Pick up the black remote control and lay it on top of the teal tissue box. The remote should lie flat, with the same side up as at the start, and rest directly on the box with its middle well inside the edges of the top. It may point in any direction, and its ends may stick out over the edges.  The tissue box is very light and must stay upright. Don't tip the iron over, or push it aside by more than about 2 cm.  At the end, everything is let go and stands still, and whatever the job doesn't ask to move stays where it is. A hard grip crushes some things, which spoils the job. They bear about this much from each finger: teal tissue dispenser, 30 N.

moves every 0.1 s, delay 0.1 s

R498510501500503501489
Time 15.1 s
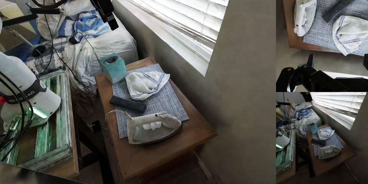C548 R476545355520598499458510590088e349455326

R495521501501506501489
R493533502501510502491
R493540503502513502500
R493544503502515502500
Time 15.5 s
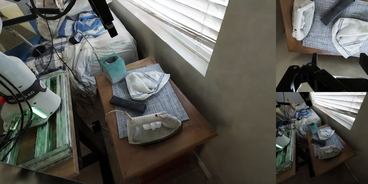C548 R474551355518598499462508592076e350454327

R494545503502517503500
R494545502502518503500
R495545502502519503500
R496545502502520503500
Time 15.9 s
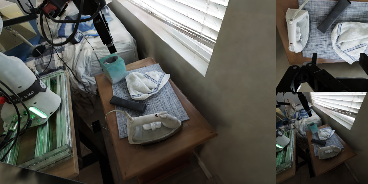C548 R471564356515599498476506597076e356451330

R496545501502520504500
R496545501502521504500
R497545501502521504500
R497546502502521504500
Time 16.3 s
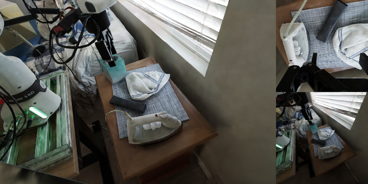C548 R469576357511599498492503600076e364448334

R497547502502520504500
R498547502502520504500
R498548501502520504500
R499548501502519504500
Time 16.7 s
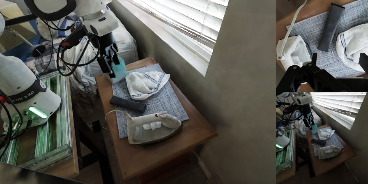C548 R467590357506600498513502599076e381446339

R499548502503519504500
R500548502503518504500
R502546503502517504500
R505535503501513503500
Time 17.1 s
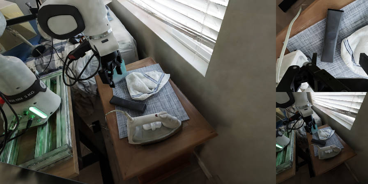C548 R465604357502600499530500596076e397447342

R507531503501509502500
R507527502501506501500
R507525501500505500500
R506523500500505500500
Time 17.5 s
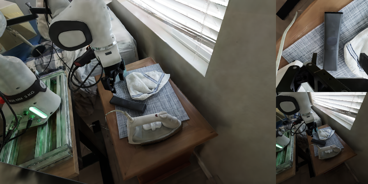C548 R464613358500600500538500593076e410450344

R506516499500504500500
R506513500
R506511500
R506511500
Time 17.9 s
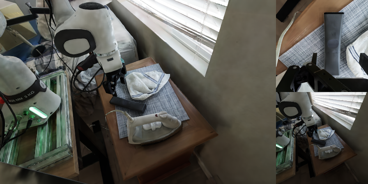C548 R464617358499600501540500592076e417453345

R505511500
R505511500
R505511501
R505509500
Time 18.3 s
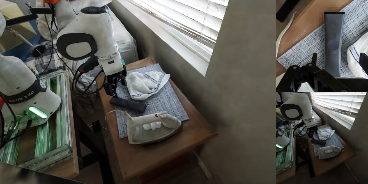C548 R464620358499600501540500592076e420455346

R505506500
R506503500
R506501500
R506501500
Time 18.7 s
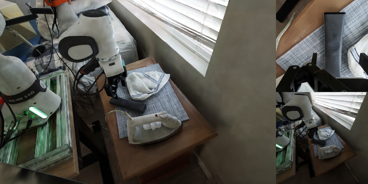C548 R464622358499600501540500592076e423456346

R505501500
R504501500
R502501500
hold
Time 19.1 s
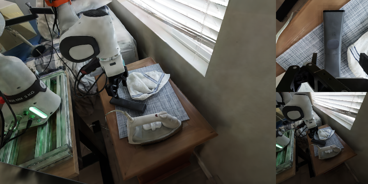C548 R465622358499600500541500591076e423456347

hold
hold
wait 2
R499512500
R498524500500499500500
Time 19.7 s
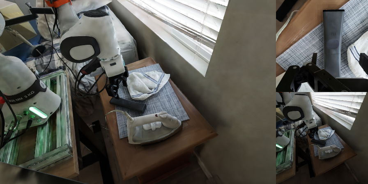C548 R466622358500600500541500591076e425457347

R497537500500498500500
R498544500
R499538500
R501535500
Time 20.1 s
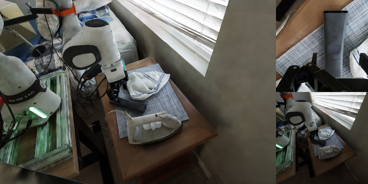C548 R465630358500600501540499592076e432462350

R502530500
R503525500
R502522500
R502516500
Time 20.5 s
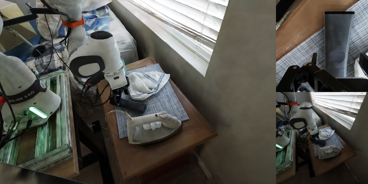C548 R465639358500600501539500592076e441470353

R502513500
R502511500
R501511500
R501511500
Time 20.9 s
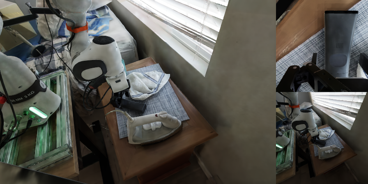C548 R465643358500600501539500592076e444475354

R500511499
R501509499
R501506499500500500460
R501503500500500500460
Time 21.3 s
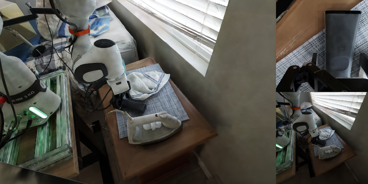C548 R465645358500600501539500592075e446477355

R501501500500500500460
R500500500500500500460
R500500500500500500460
R500500500500500500460
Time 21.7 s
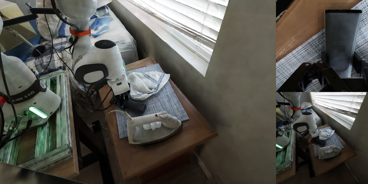C548 R465646358500600501539500592049e447478355

R500500500500500500460
R500500500500500500460
hold
hold
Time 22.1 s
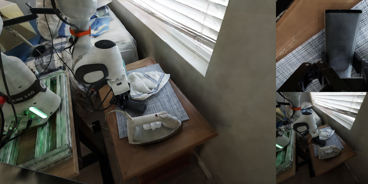C548 R465646358500600501539500592049e447478355

hold
hold
hold
hold
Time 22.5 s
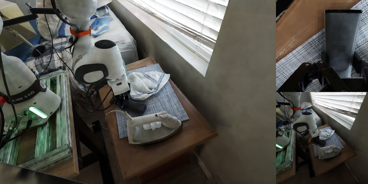C548 R465646358500600500540500592049e447478355

hold
hold
R499489500
R499478501
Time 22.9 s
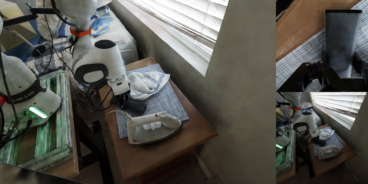C548 R465646358500600500539500592049e447478355

R498460504
R495444506
R489429513
R485421519
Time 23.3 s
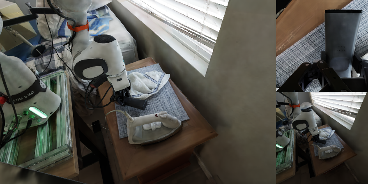C548 R467642359501600501538499592049e444474355

R479420528
R475423534
R473433536499503501490
R472443536498503501490
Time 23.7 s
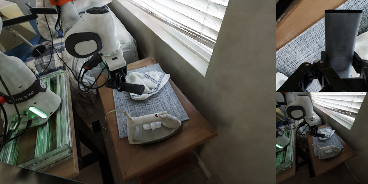C548 R464621370500600502536498593049e422457351

R474454533498503500490
R476462531498503500490
R477470531498504500490
R478474531498504500490
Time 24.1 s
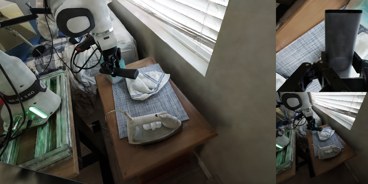C548 R459610381500600502536499593049e407450350

R479478533499504500490
R480481535499504501490
R481485537498504501490
R483488539498504501490
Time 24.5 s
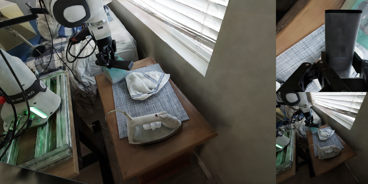C548 R453605394500600502536498593049e399448351

R484492539498504500490
R485497538498503500490
R490499526498503501490
R492504522497503501490
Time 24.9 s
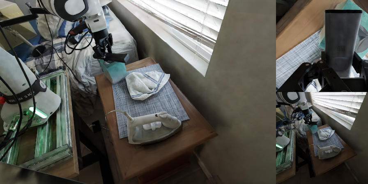C548 R448603406501600503536497593049e398448353

R494506519497503501490
R495507518497503501490
R495506518497503501490
R497504512498503500490
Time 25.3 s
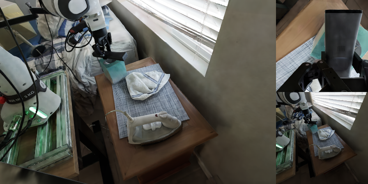C548 R445605412500600502537498593049e401449356

R498504510498503500490
R499504508498502500490
R500504508498502499490
R500504509498502499490
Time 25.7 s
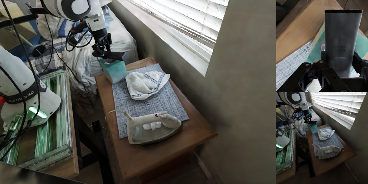C548 R444606415499600502537499593049e403450358

R499504509498503499490
R500505509499503499490
R501503507
R502502504
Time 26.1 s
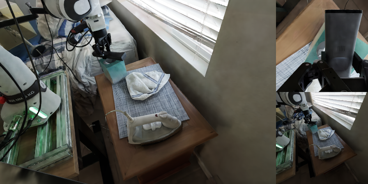C548 R443608417499600501537500593049e405451360

R503500503
R504499502
R504499502
R504499501
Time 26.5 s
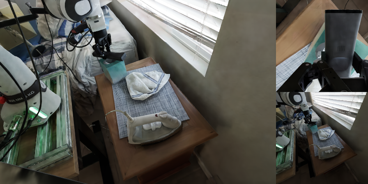C548 R443608417498600501537500593049e406452360

R503499501
R503500500
hold
hold
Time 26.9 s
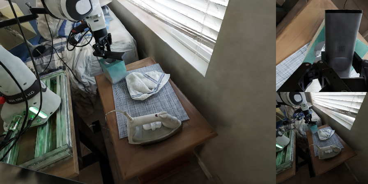C548 R443608418500600501539499592049e406452360

hold
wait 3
R499502500
R498505499
R498507499
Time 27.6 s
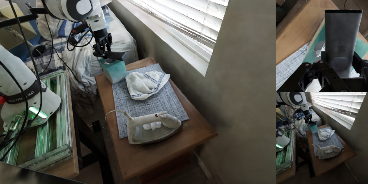C548 R444608418500600501539500592049e406452361

R498509500
R498510500
R499510500
R500509501
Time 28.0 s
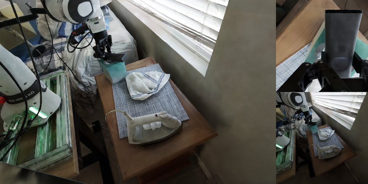C548 R443611417500600500539500592049e408453362

R500508501
R500507502
R500507502
R500507501
